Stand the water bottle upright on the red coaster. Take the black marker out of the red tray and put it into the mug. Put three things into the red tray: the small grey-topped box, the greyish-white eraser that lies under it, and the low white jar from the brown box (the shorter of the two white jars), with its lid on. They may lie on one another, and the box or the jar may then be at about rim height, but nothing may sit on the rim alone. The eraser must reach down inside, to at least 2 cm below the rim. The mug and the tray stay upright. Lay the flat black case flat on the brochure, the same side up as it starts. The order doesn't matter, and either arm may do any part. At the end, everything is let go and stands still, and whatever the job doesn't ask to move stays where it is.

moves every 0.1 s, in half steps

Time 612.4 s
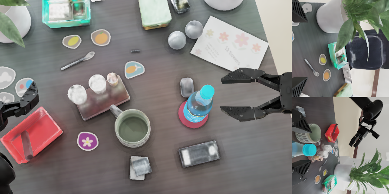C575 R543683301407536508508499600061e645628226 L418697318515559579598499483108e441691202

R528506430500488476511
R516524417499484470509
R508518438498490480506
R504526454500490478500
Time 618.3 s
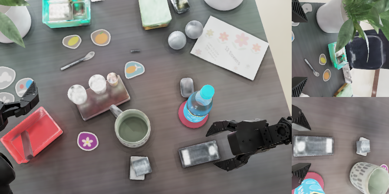C575 R545729274451587489477499597072e638649222 L418697318515559579598499483108e441691202

R473550491
R475548492
R478538494
R484530497
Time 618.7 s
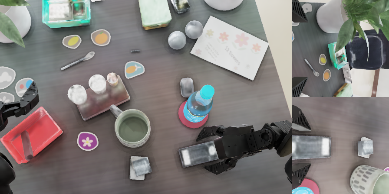C575 R540738272451586489477500597072e633657222 L418697318515559579598499483108e441691202

R490520499
R494514499
R498508502500500498460
R502504502500500498460
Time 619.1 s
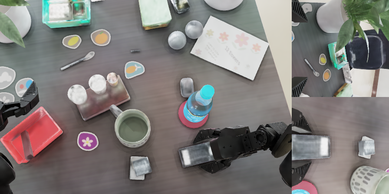C575 R538741272451587489477500597058e632659222 L418697318515559579598499483108e441691202

R502500502500500500460
R502500500500500500460
R502502500498500500460
R502502500498500500460
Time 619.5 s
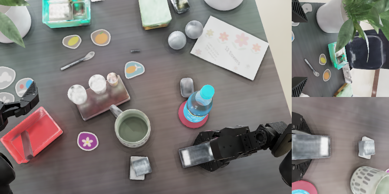C575 R538741272452587488476500597053e632659222 L418697318515559579598499483108e441691202

R502490502
R500480500
R502464502
R502454500
